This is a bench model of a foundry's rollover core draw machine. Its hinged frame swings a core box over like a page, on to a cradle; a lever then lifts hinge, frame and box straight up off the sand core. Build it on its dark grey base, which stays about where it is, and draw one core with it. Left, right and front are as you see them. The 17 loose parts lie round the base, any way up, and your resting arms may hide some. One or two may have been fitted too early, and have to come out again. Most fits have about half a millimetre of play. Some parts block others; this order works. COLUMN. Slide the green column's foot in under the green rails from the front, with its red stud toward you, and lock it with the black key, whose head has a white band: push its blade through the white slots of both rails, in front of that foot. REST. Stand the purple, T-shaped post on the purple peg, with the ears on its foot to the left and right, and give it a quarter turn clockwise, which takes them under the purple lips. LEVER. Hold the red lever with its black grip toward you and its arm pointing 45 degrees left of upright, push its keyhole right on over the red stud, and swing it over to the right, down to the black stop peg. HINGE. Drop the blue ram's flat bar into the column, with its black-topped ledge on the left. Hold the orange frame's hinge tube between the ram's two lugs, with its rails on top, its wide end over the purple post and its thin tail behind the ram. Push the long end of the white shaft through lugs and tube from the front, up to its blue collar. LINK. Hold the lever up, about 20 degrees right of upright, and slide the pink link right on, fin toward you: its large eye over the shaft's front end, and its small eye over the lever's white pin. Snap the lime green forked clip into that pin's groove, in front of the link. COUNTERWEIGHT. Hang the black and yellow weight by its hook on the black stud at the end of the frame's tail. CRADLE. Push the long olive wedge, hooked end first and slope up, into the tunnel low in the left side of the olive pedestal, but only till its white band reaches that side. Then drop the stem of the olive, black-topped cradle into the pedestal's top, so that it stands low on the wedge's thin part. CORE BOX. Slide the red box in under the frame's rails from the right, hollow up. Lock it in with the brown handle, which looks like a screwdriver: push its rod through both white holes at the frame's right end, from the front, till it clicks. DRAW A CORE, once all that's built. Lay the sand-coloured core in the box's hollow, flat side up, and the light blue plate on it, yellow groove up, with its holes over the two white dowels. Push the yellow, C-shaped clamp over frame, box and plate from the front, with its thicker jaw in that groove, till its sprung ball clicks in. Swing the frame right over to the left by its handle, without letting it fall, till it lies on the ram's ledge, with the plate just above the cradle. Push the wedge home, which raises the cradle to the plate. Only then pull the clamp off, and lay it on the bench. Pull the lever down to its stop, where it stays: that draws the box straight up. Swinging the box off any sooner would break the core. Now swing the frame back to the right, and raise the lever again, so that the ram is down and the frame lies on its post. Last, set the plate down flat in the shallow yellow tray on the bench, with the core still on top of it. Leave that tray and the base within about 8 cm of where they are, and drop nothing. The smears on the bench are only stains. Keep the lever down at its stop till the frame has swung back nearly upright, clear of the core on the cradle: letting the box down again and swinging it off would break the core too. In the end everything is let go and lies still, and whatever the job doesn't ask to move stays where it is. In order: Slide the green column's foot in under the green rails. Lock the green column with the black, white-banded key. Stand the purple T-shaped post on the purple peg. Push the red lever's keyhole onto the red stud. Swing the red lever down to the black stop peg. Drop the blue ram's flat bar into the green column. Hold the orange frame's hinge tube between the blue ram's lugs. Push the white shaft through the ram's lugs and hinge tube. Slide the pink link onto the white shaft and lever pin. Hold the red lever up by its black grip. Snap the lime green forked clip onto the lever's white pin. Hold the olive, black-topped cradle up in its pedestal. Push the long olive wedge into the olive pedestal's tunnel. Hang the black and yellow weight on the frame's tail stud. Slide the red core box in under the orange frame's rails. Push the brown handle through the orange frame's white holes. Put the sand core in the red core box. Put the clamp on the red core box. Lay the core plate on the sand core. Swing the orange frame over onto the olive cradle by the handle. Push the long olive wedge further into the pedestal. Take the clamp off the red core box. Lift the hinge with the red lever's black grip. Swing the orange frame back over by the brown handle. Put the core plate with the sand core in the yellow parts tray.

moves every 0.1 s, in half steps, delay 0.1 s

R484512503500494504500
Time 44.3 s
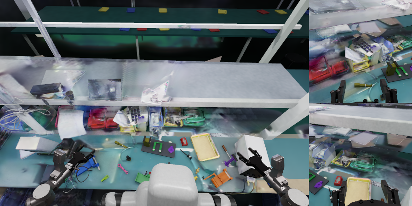C551 R626700327469528591594499533070e608729215 L406702332538528588592498461070e418716208

R466524506500488506500
R435546511501476510500
R413562512501466512500e488484477
R399574511501462508500e494474472
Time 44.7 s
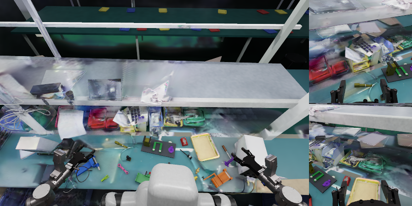C551 R614707329453524585588502548070e607729214 L406702332538528588592498461070e418716208

R394586507498460504500
R390584502500460500500
R390582500500462496500e522472494
R387578496500464494500e532462494
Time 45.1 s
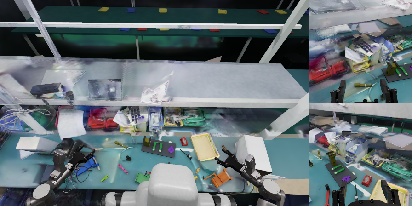C551 R593723330432524570572500570070e608726212 L406702332538528588592498461070e418716208

R387584488497464492500
R389582484499466492500
R389578484500470494500
R388576480498474494500e537476517
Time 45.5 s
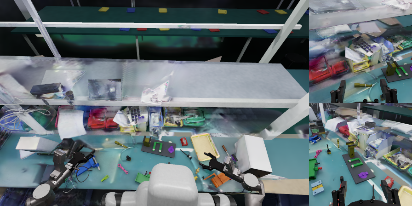C551 R572740328420530553554497584070e614721213 L406702332538528588592498461070e418716208

R388574474498476494500e540476521
R387578462494476494500
R389576462494480494500
R391572461496484494500
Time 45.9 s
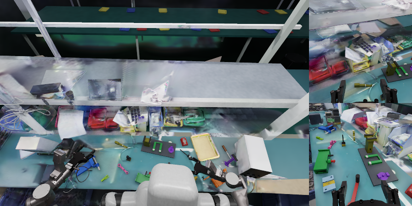C551 R550757323416536540542496591070e619720217 L406702332538528588592498461070e418716208

R391568459496486496500
R391566455496488498500
R392566453494490498500
R396568449494492498500
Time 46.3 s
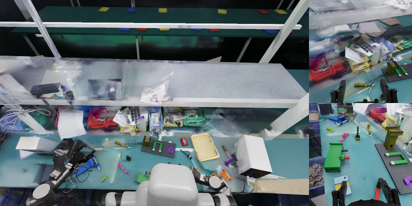C551 R529771314414540532534497594070e618725221 L406702332538528588592498461070e418716208

R396568449494494498500
R402564449494496500500
R406560450
R431544461496498500500
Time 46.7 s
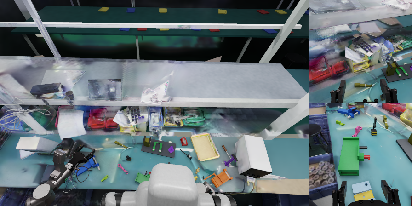C551 R510785304414543529531499595070e612732222 L406702332538528588592498461070e418716208

R450528469
R475512490
R490504495
hold
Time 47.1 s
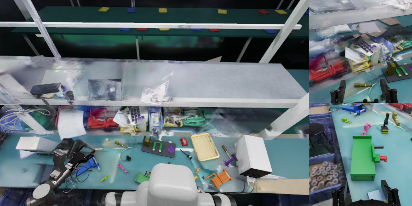C551 R504789300414543527530501595070e607736221 L406702332538528588592498461070e418716208

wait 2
R484508505
R470514508502504500500
R461516511
R455518511
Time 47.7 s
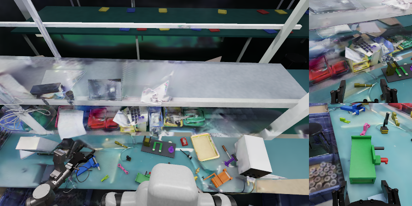C551 R499791301415543529532500595070e603739222 L406702332538528588592498461070e418716208

R459518515
R465516514
R482508507500502500460
R494502502500502500460
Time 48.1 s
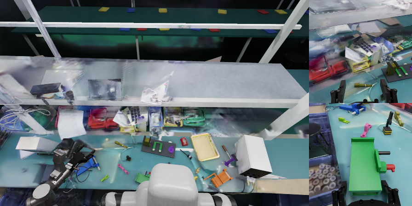C551 R493794304415543530533499595059e598743223 L406702332538528588592498461070e418716208

R500502500498500500460
R500500500498500500460
R500502500500500500460
R500502500500500500460
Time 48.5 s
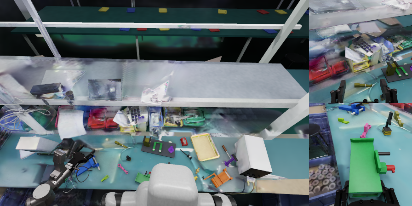C551 R493794304415543530533500595057e598743223 L406702332538528588592498461070e418716208

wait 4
R500480500
R500462500
R502436528510498501490
R504422558518496503490
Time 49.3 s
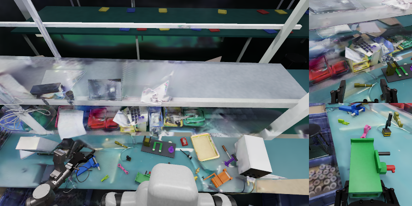C551 R493789305415543529532499595057e598744225 L406702332538528588592498461070e418716208

R509422594536490501490
R510430612550486503490
R511444605560484502490
R512454589562482502490
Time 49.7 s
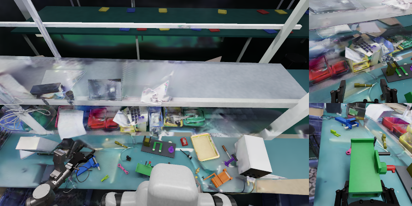C551 R494776324411532533524470592057e600748235 L406702332538528588592498461070e418716208

R511464571558480500490
R510468563558480500490
R510472555558480500490
R509476549558480500490
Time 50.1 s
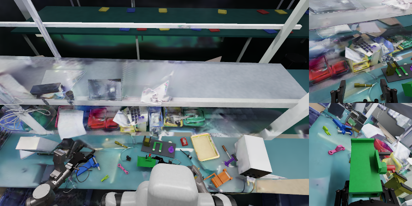C551 R496770335406518529511434575057e601752249 L406702332538528588592498461070e418716208

R507480544558478500490
R507480538556476498490
R504480534556476498490
R502478530556476498490
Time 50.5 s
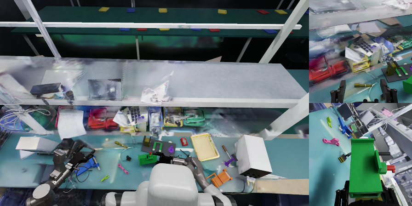C551 R497768342402510518499410543057e600753261 L406702332538528588592498461070e418716208

R504480530554476496490
R504478530554474496490
R504480528554474494490e501488576
R504480524554474492490e526472584
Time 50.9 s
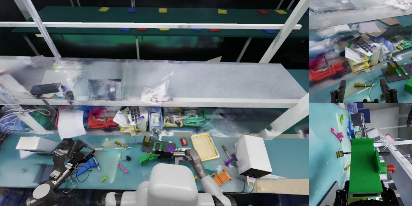C551 R498766347401510503490401504057e598753274 L406702332538528588592498461070e418716208

R507488516553472486490
R505490514551470484490
R505490514551470482490e546434589
R505492514551472480490e546428583
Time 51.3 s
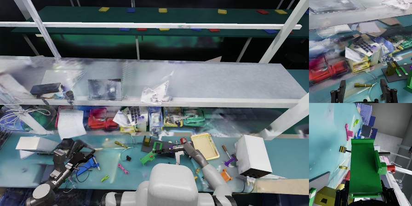C551 R498765349403522489484408465057e603745290 L406702332538528588592498461070e418716208

R509496509552472476490
R507494508550472474490
R502490504548474475490
R502490504550474472490
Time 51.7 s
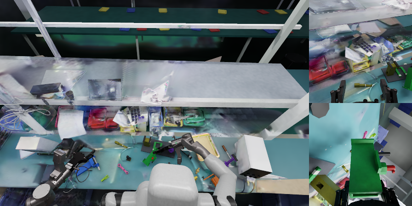C551 R500767351412545483477430432057e609733302 L406702332538528588592498461070e418716208

R502492500548476469490e515442543
R502492500548478469490e515438543
R504494498548480465490
R504496498546482463490
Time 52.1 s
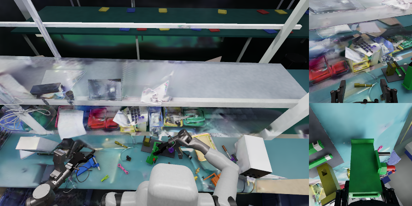C551 R502768352429570491476464410057e610723310 L406702332538528588592498461070e418716208

R500494494542486463490
R497494492540488465490e487450539
R493494490530490474490e488452533
R499494492523492480490
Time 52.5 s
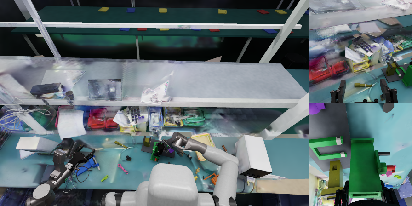C551 R502768351448585507478494403057e608717316 L406702332538528588592498461070e418716208

R500496498511496491490
R496496494
R498498498
hold
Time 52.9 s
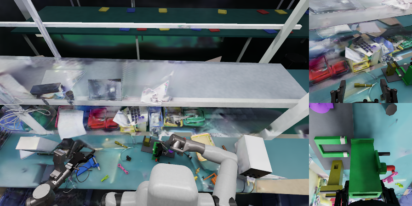C551 R502767351451587510479500402057e607714318 L406702332538528588592498461070e418716208

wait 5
R498504504
R499508510502500498490
R501508514
R503504512e503468512
R503502512e505460514
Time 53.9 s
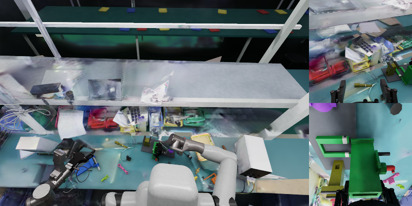C551 R501768352451587510480500402057e607712319 L406702332538528588592498461070e418716208

R509500515
R509500517
R507500516
R507502518e503470508
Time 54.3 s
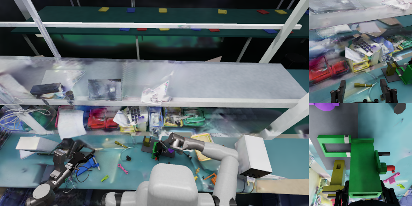C551 R502768354452587510480500402057e607707321 L406702332538528588592498461070e418716208

R507500520e503464510
R509500517
R507500516
R505500512
